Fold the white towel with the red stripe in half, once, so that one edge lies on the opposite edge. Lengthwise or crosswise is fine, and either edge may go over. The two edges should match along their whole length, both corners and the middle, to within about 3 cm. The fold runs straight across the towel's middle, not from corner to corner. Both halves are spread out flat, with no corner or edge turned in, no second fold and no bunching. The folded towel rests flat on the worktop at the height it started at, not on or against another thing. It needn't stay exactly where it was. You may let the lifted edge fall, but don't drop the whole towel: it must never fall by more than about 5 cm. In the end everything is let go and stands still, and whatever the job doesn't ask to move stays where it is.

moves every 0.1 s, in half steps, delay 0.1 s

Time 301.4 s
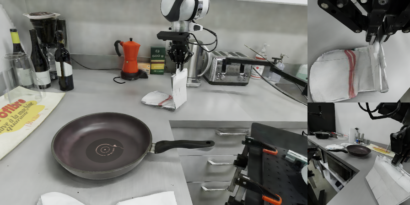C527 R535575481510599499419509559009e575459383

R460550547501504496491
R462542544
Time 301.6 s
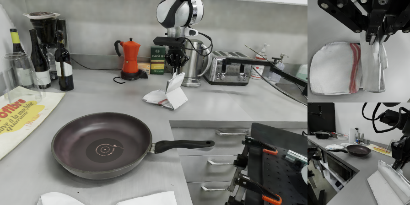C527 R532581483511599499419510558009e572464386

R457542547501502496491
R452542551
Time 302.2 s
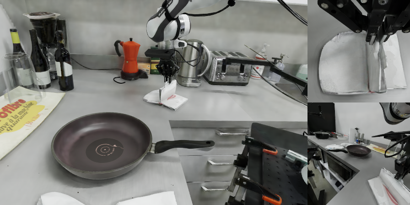C527 R524593490513599499418511556009e567480393

R463508537
R471508533501504496491
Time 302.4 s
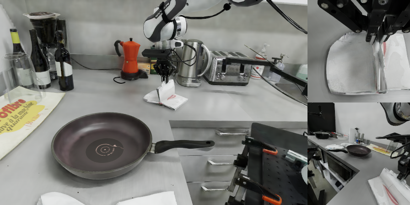C527 R521594492513599499417512555009e566484395

R478508529501504496491
R482504524501506496491
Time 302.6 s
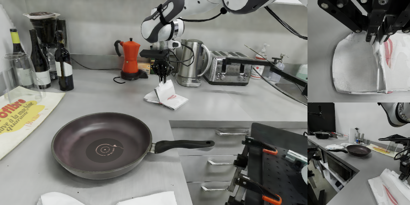C527 R519595494514599499417512555009e566488396

R485502521501506496491
R485498521501506496491
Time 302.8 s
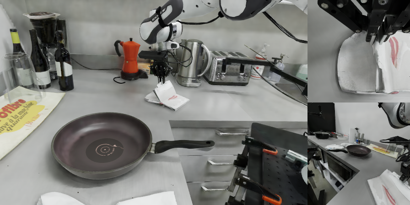C527 R518597494514599499417512555009e566491397

R483494520503506497491
R483492520503506497491
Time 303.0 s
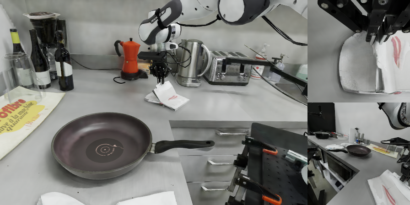C527 R517598495515599498417513554009e566494398

R487488518503506497491
R490486515504506498491
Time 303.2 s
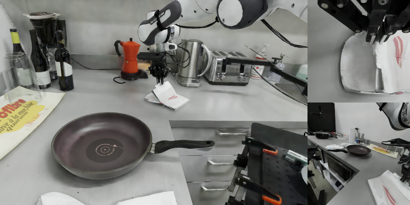C527 R517598496515599498417514554009e566496399

R491484513504506498491
R492482509504506498491
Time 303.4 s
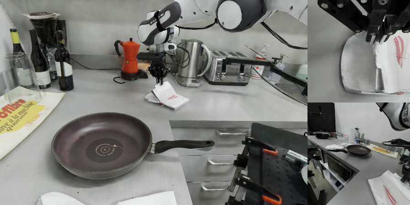C527 R516599496515599498417513554009e566497399

R492482509504506498491
R494482508504506498491
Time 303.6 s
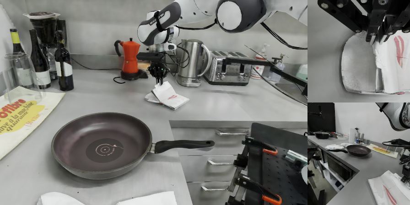C527 R516598497515599499417513555009e566497399

R496484507
R499486504
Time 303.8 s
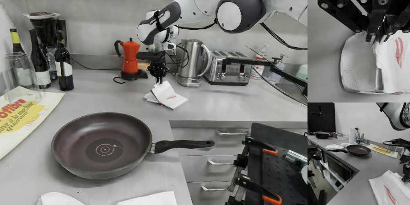C527 R515597497514599499418512556009e566498399

R503490503
R506494502
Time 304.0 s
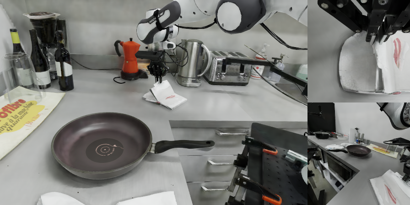C527 R515597497514599499419512557009e566498400

R507498501
R507498501
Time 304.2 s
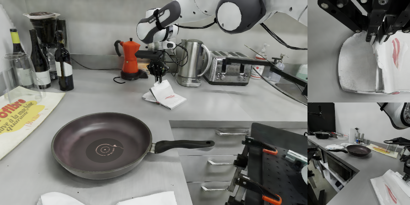C527 R515597497514599499419512557009e566498400

R507498501
R506498500
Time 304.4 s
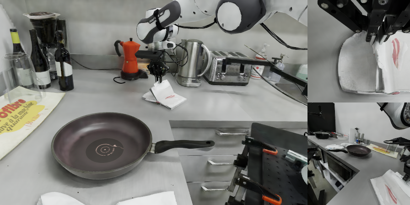C527 R515596497515599500419512557009e566498400

R503498500
R503498500
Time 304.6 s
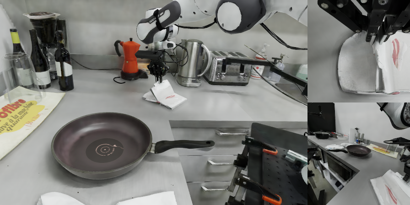C527 R515596498515599500419513557009e566498400

hold
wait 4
R500500497500500500516
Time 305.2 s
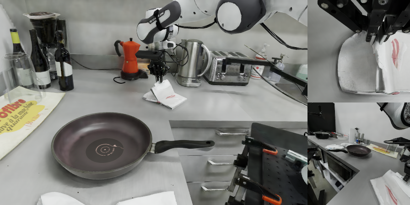C527 R515596498516599500419513557009e566498400

R500500497500500500516
R500500497500500500515
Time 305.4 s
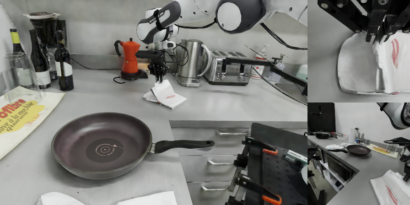C527 R515596498516599500419513557017e566498400

R500500497500500500507
hold
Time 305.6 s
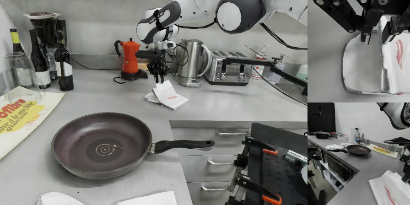C527 R515596498516599500419513557024e566498399

hold
hold
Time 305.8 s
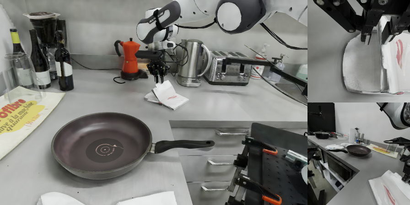C527 R515596497516599500419513557024e566498399

hold
hold
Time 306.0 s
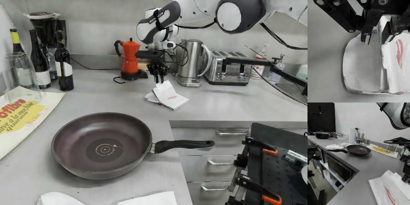C527 R515596497516599500419513557024e566498399

hold
hold
R507450495499500502540
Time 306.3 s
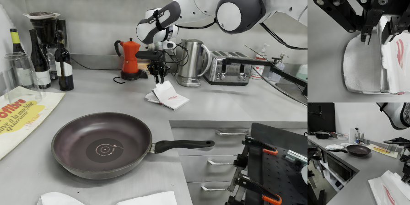C527 R516597497516599500419513557024e566497399

R515404489499500502540
R523362483499500502540
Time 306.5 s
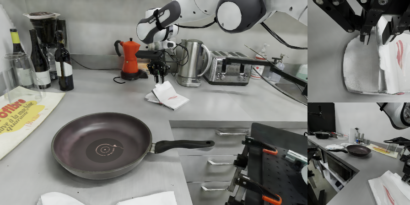C527 R516593498516599501419513557035e566494399

R527336471497500500534
R523378470494498500526
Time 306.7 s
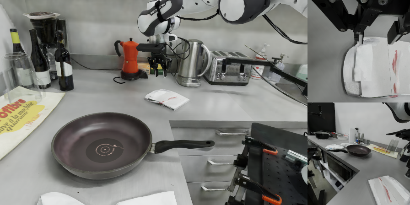C527 R517582498516599501420512558052e567487397

R517430470494496500517
R513478479494496500509
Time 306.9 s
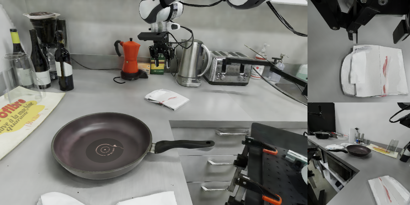C527 R518572496515599501420512559069e568481395

R509506487496494499500
R506510492498494499500
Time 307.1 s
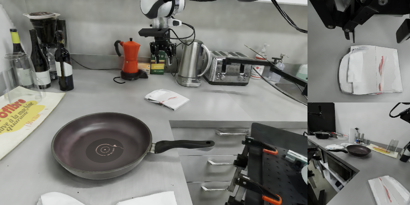C527 R519572495515599499420513559070e568479394

R501506498500494500500
hold
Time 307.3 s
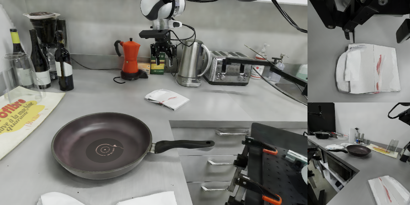C527 R520573494516599499420514558070e568479394

R496494505
R498494506
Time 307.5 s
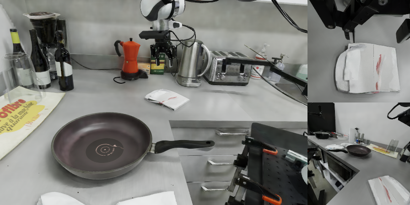C527 R519573494516599499419514557070e568479394

R499494504
hold
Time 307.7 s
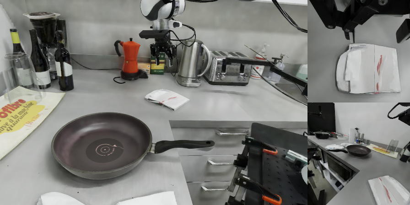C527 R519573494516599500419513557070e568479394

hold
hold
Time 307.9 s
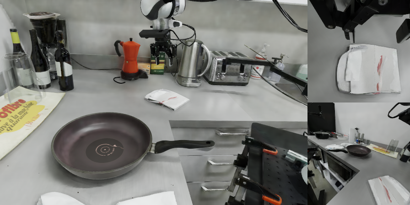C527 R519572494515599500419513557070e568478394

hold
hold
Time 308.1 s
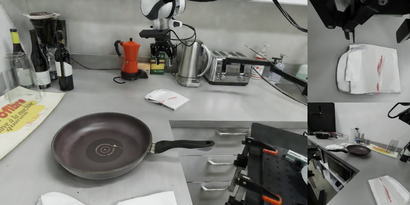C527 R519573494515599500419513557070e568478393

hold
hold
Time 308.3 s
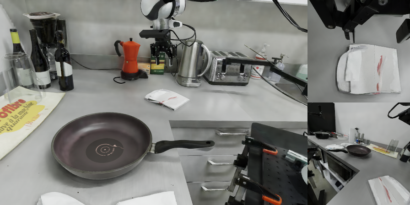C527 R519573494515599500419513557070e568478393

hold
hold
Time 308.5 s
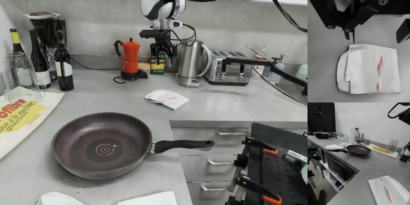C527 R519573494515599500419513557070e568478393

hold
hold
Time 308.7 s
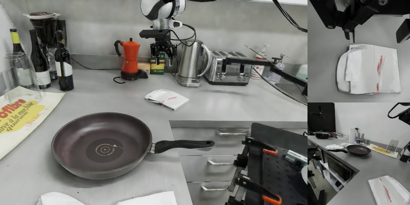C527 R519573494515599500419513557070e568478393

hold
hold
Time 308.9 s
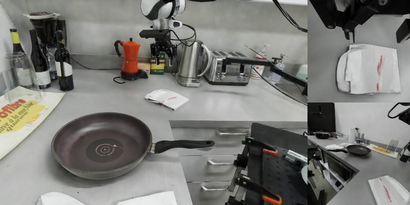C527 R519573494515599500419513557070e568478393

hold
hold
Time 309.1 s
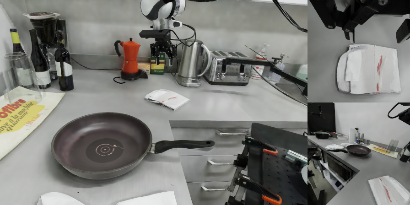C527 R519573494515599500419513557070e568478393

done
